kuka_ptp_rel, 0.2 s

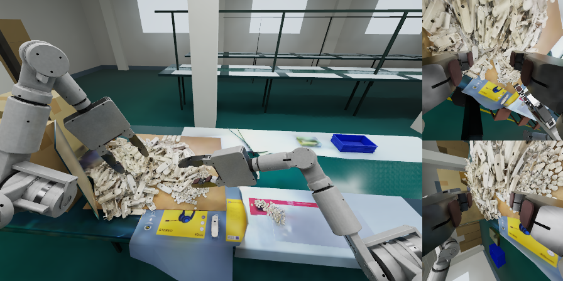R joints 145 -80 -115 -74 72 73 49, 599 94 126, 31 83 -47, -17 -43 -89, 101. L joints -154 -84 111 -91 -42 127 -79, 629 332 174, 22 -20 -95, 57 -77 30, 101. Torso joints 172. Base. Camera 57 -1 662, 83 0 -55, 0 -100 0

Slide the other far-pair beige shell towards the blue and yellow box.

R: PTP_REL {A1 0.32, A2 -0.97, A3 -0.51, A4 0.64, A5 -0.50, A6 -0.39, A7 0.36}
SET_base({forward 0.0, left 0.0, turn_left -0.06})
